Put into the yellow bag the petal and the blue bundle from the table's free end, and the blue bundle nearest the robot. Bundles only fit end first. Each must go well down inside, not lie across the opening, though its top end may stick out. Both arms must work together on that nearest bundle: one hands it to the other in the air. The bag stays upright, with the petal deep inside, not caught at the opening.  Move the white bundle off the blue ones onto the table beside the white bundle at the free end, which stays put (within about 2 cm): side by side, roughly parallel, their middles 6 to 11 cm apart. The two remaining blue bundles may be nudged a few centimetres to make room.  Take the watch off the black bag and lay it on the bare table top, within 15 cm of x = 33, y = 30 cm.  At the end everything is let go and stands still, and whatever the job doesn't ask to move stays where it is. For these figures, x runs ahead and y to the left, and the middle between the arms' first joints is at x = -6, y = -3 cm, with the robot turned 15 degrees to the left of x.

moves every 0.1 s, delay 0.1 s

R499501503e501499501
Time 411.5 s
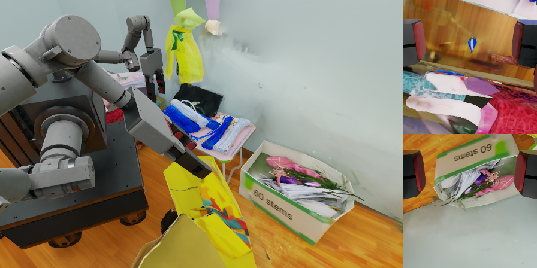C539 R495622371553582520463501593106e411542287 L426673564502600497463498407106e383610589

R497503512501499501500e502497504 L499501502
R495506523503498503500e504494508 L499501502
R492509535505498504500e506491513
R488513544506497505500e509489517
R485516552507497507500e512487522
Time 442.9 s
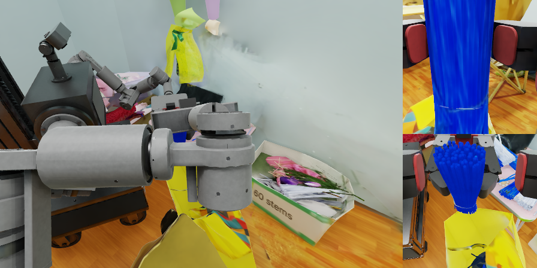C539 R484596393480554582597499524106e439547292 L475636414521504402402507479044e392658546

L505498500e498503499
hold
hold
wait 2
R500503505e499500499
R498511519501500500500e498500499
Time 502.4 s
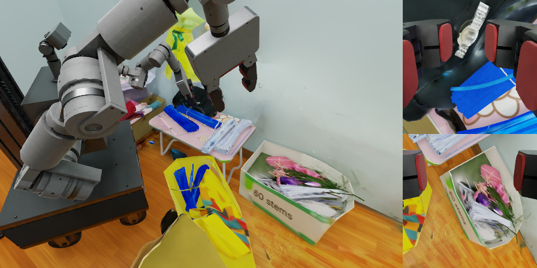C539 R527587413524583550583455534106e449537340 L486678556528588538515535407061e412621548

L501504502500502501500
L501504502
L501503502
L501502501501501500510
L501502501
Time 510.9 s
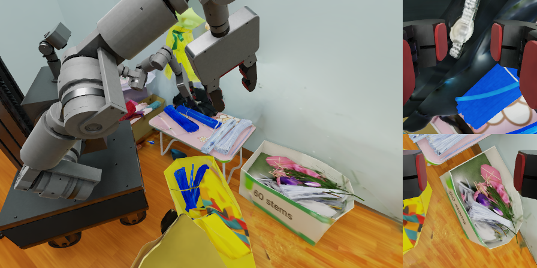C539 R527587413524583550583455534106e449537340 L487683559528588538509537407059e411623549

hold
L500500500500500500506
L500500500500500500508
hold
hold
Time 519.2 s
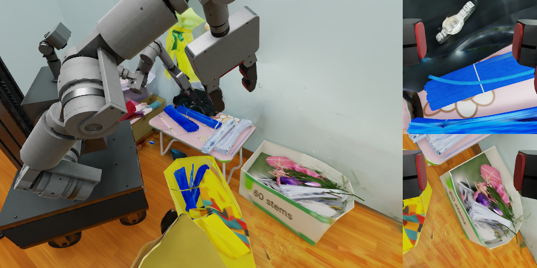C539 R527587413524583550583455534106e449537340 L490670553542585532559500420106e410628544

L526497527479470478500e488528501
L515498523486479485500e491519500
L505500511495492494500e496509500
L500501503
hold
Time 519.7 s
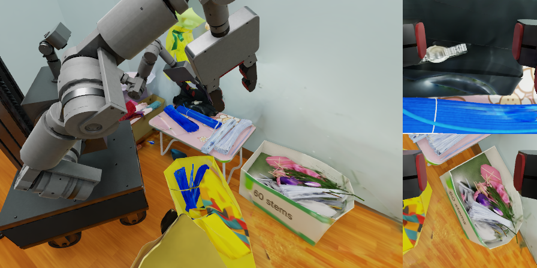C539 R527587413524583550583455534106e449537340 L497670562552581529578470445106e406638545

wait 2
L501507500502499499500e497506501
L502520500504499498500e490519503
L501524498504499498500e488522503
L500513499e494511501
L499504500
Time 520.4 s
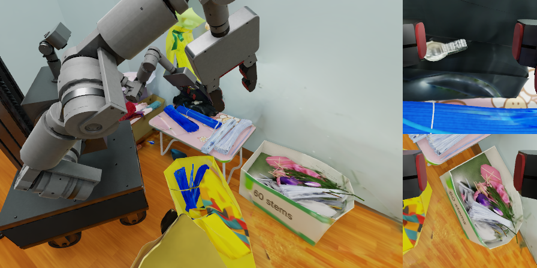C539 R527587413524583550583455534106e449537340 L498675562554577533577471443106e404643545

hold
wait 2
L498502496
L496504492
L496504490
L497503490e500499503
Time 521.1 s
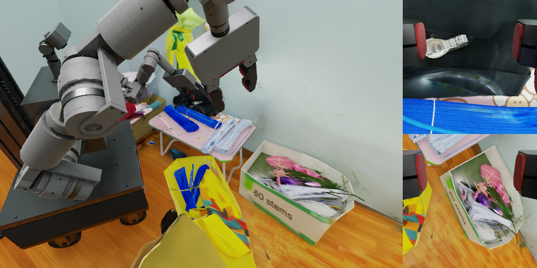C539 R527587413524583550583455534106e449537340 L497676560554577534577471443106e403644545

L498503491e500497506
L499503494
L499502494
L499501492
L499501492
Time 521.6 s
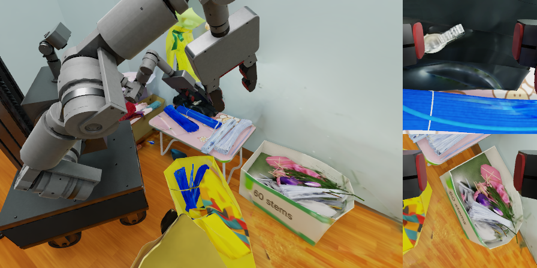C539 R527587413524583550583455534106e449537340 L496677557554577534577471443106e403643546

L500501493e501495506
L500502494e501495508
L500501495
L500500496
L500500496
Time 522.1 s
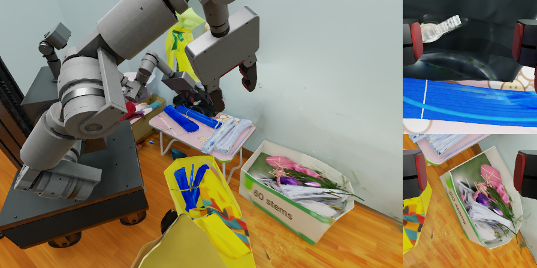C539 R527587413524583550583455534106e449537340 L496678553554578533577470444106e404642546

L500501497
L501501498e500496507
L501501498e500495508
L501501498
L501502498
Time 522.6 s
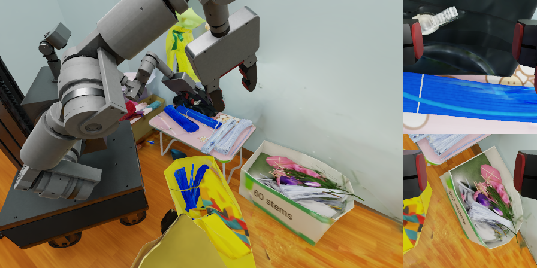C539 R527587413524583550583455534106e449537340 L496678551553578533577471444106e404641547

L501501498
L501500498
L500500498
L500500497e500497504
L501501498e500496505
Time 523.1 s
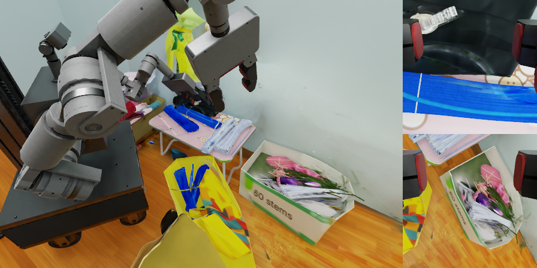C539 R527587413524583550583455534106e449537340 L496679550553578533577470444106e405641547

L501501499
L501501499
L501501498
hold
hold
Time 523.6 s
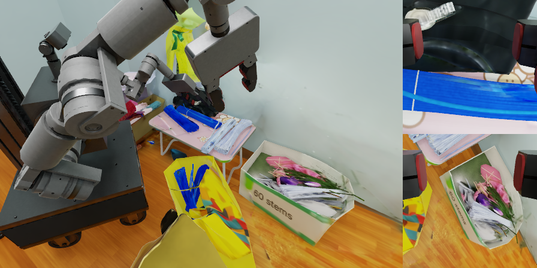C539 R527587413524583550583455534106e449537340 L497679550553578533578471444106e405638548

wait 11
L497490502496501504500
L493480504493503508500
L490478510492504509500
L487482515491504510500
L486483518491504510500e502462521
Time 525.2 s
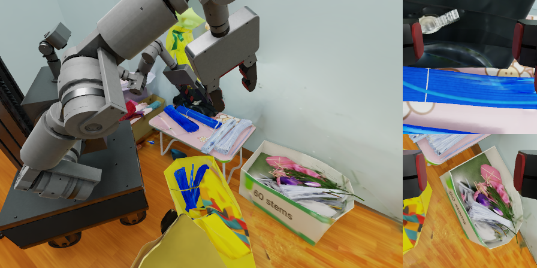C539 R527587413524583550583455534106e449537340 L493672553544587521578474444106e408628551

L485483521491503510500
L492490511495502505500
L499496502
hold
hold
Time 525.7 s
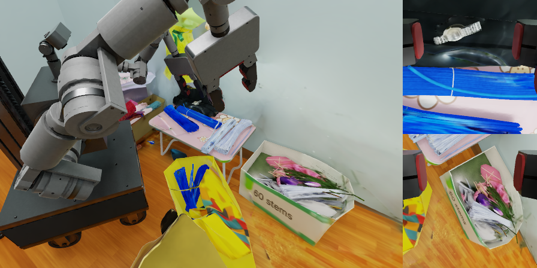C539 R527587413524583550583455534106e449537340 L489667559537592513579476444106e408617557

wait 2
L500502501
L500502501
L500502501500500501500
L500502501
L499503501
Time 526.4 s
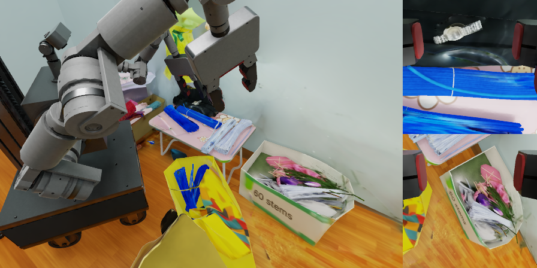C539 R527587413524583550583455534106e449537340 L489669559536593512579477443106e408618557

L500502501
L500502501
L500502501
L500503501501500501500
L500500500500500500500
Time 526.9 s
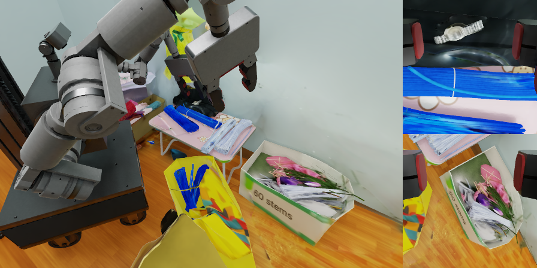C539 R527587413524583550583455534106e449537340 L489670559535593513579478443106e408618557

L500500500
hold
hold
hold
hold
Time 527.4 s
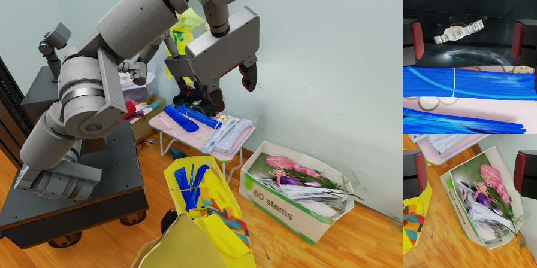C539 R527587413524583550583455534106e449537340 L489670559536593512579477443106e408619557

L500509503502500502500e500502499
L500526509504500503500e498510501
L499529510504501503500e496513502
L499515505e498506501
L500503501
hold
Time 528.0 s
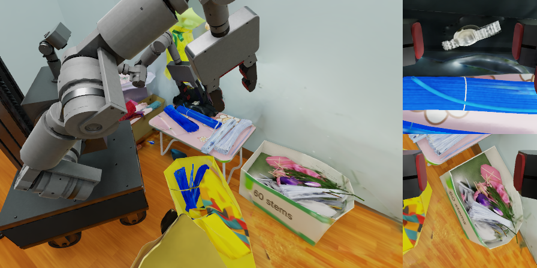C539 R527587413524583550583455534106e449537340 L489679562532593516579483442106e407623558

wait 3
L500502500
L500503500
L500502500
hold
L500501500
L500502500
L500503500e501505494
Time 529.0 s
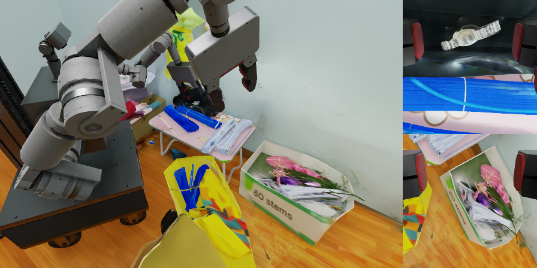C539 R527587413524583550583455534106e449537340 L489680562532593516579483441106e407623558

L500503500e501505494
L500502500
L500502500
L500503500
L500503500
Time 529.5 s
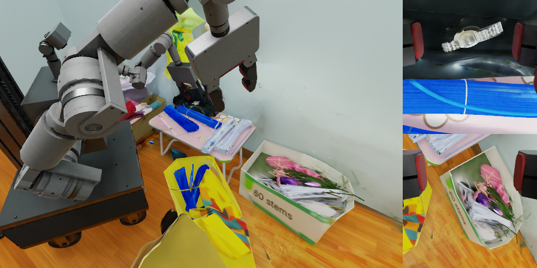C539 R527587413524583550583455534106e449537340 L489681562532593517579483442106e407625557

L500503500
L500502500
hold
L500501500
L501502500
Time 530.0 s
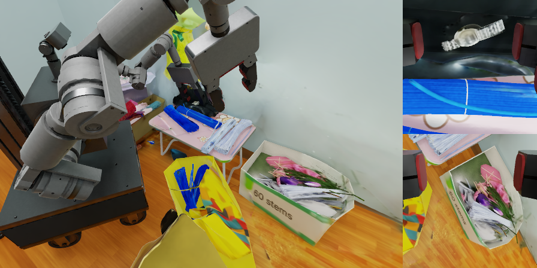C539 R527587413524583550583455534106e449537340 L489682562532593516579483441106e407626556

L500503500
L500502500
L500502500e501503495
L500503500e501504495
L500503500
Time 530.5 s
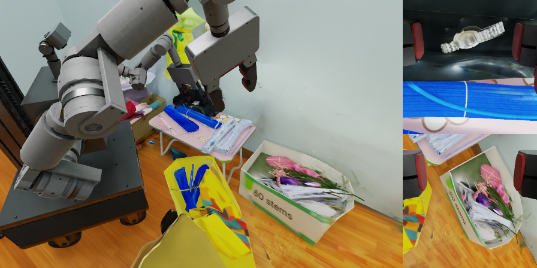C539 R527587413524583550583455534106e449537340 L489683563533593517579483441106e406627556

hold
hold
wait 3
L500500500500500500493
L500499500500500500493
L500500499499500500487
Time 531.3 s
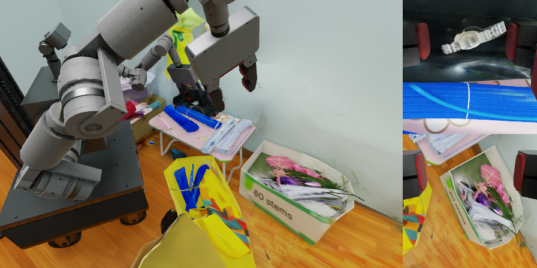C539 R527587413524583550583455534106e449537340 L489683563533593517579483442100e406627556

L500501500500500500493
L501501500500500500487
L501502501500500500487
L500502501500500500487
L500502500500500500487
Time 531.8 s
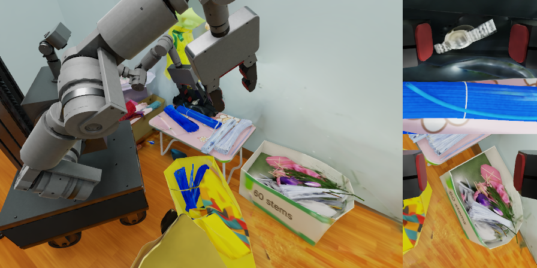C539 R527587413524583550583455534106e449537340 L490684562533593516579482441049e406628556

L500501500500500500487
L501501500500500500487
L501500500500500500487
L500500500500500500487
L500500500500500500491
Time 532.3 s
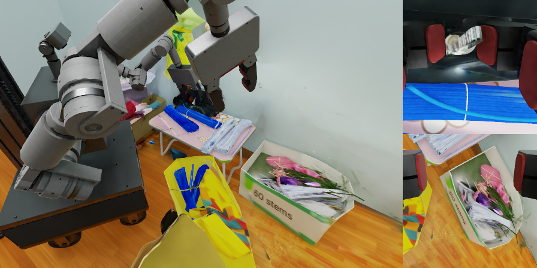C539 R527587413524583550583455534106e449537340 L490684563533593516580482442010e406628556

L500500500500500500495
L500500500500500500493
hold
hold
hold
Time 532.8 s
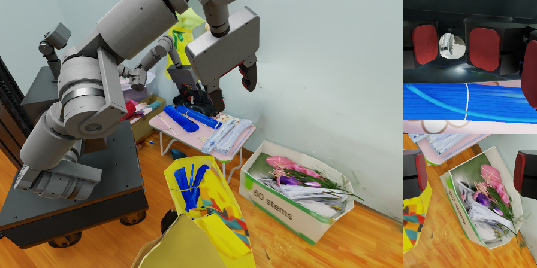C539 R527587413524583550583455534106e449537340 L489684563533593516580482442003e406628556

hold
hold
L498485498
L496470495
L491463487503500498498
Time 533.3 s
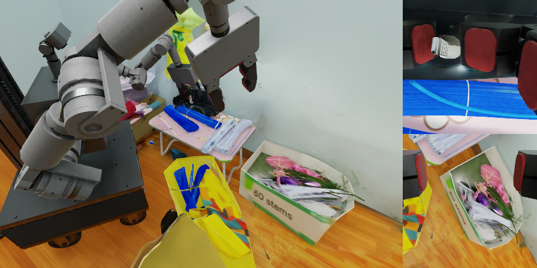C539 R527587413524583550583455534106e449537340 L488679562532593517580483442001e407626555

L487462480507500495500
L491479487504500497500
L498495497
hold
hold
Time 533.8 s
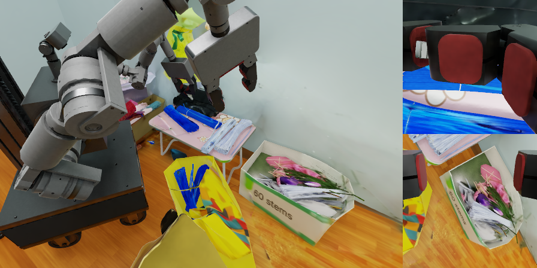C539 R527587413524583550583455534106e449537340 L485669556536591521579483441002e410622551

hold
hold
hold
hold
hold
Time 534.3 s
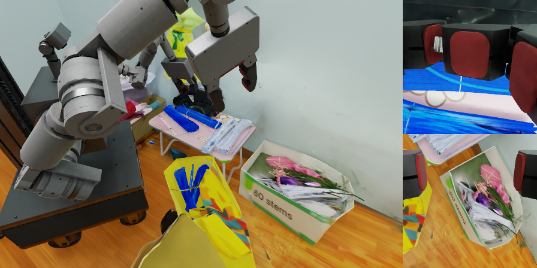C539 R527587413524583550583455534106e449537340 L485669556536591521579483441000e410622551

hold
hold
hold
hold
hold
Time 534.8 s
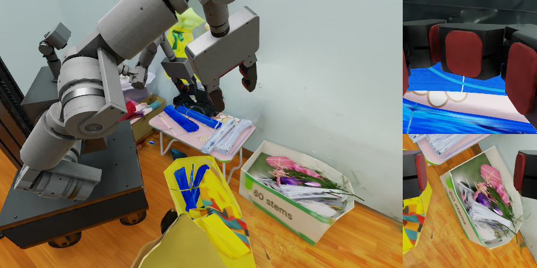C539 R527587413524583550583455534106e449537340 L485669557536591521579483441001e410622551

hold
hold
hold
hold
L497501501
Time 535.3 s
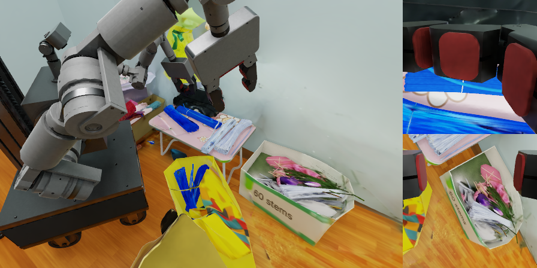C539 R527587413524583550583455534106e449537340 L485669557536591521579483441002e410622551

hold
hold
hold
hold
hold
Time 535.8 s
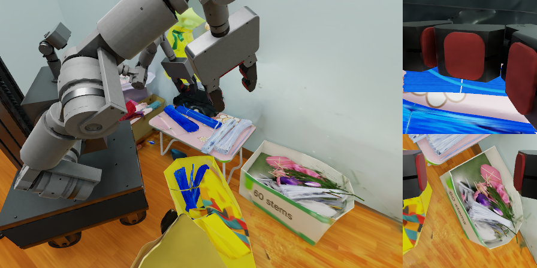C539 R527587413524583550583455534106e449537340 L485669557536591521579483441002e410622551

hold
hold
hold
hold
hold
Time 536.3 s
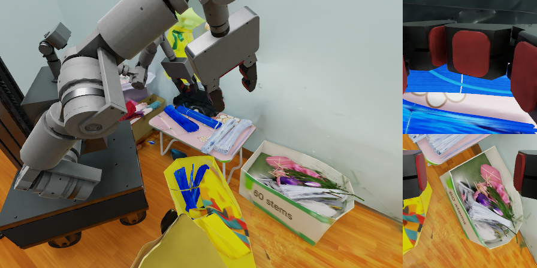C539 R527587413524583550583455534106e449537340 L484669557535591522579483441000e410622551

hold
hold
hold
hold
hold
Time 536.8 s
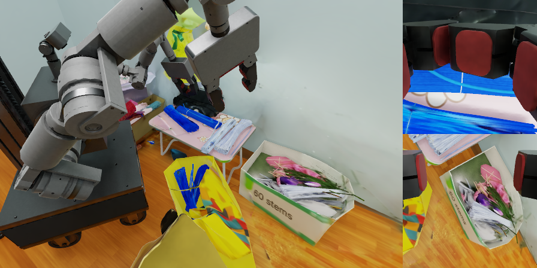C539 R527587413524583550583455534106e449537340 L485669557536591521579483441000e410622551

hold
hold
hold
hold
hold
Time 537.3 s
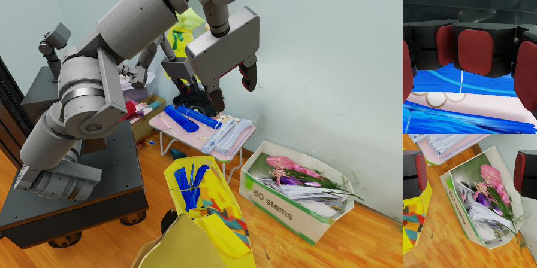C539 R527587413524583550583455534106e449537340 L485669557536591521579482441000e410622551

hold
hold
hold
hold
hold
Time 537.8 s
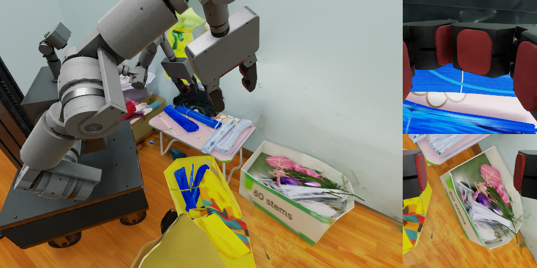C539 R527587413524583550583455534106e449537340 L485669557536591521579483441001e410622551

hold
hold
hold
L499500497e500500500
L499499486498503500500e500498502
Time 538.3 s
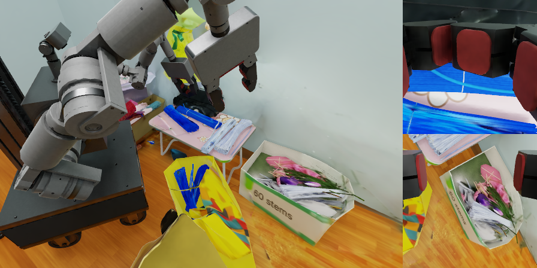C539 R527587413524583550583455534106e449537340 L485669556536591521579483441001e410622552

L495498474496505501500e500495505
L489498463495507501500e500492506
L482498457495509502500e499492508
L473500454495510505500e499489508
L465502456495510506500e499488509
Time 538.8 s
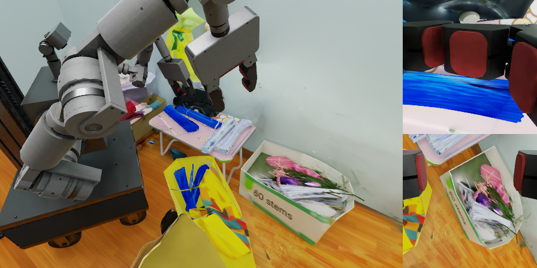C539 R527587413524583550583455534106e449537340 L477668536534594508571480432002e409618554

L459503460496511507500e498489509
L455505467498510508500e498488508
L455506474499509508500e498489507
L457506483500507508500e498491506
L466504490501505506500e499492505
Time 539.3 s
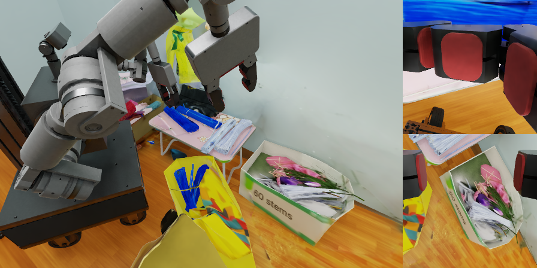C539 R527587413524583550583455534106e449537340 L454671520521598499561486422002e409613558

L480502495501503504500e499495503
L493501499e500499501
hold
hold
hold
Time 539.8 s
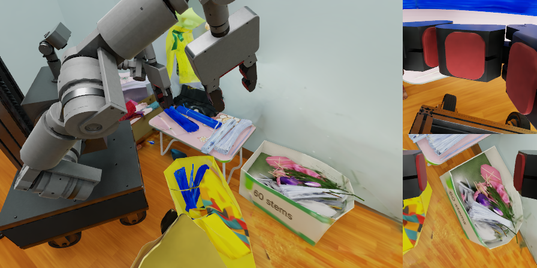C539 R527587413524583550583455534106e449537340 L449672519518598500559489420001e408611559

hold
hold
hold
hold
hold
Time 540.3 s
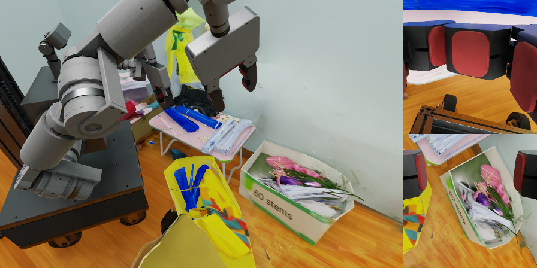C539 R527587413524583550583455534106e449537340 L449672519518598500559490420000e408611559

hold
hold
hold
hold
hold
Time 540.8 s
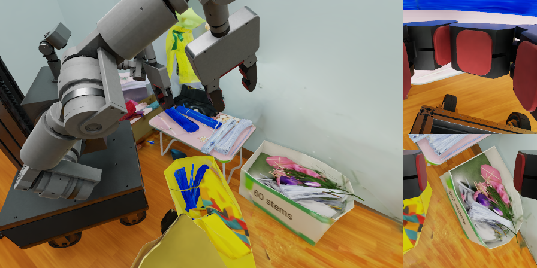C539 R527587413524583550583455534106e449537340 L449672518518598500559489420000e408611559

hold
hold
hold
hold
hold
